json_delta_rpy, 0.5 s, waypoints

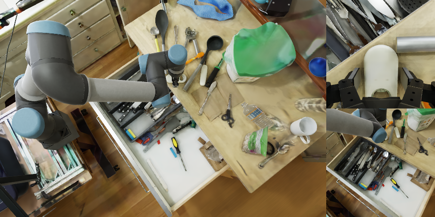R 647 -94 236, 0 1 -100, 50 86 1, 58. Camera 386 -410 1410, 11 18 -98, 85 -53 0

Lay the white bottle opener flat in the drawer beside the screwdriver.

{"arm": {"position": {"x": 1.1, "y": -0.6, "z": 11.2}, "rotation": {"roll": -0.1, "pitch": -0.2, "yaw": 0.1}, "grip": 0.07}}
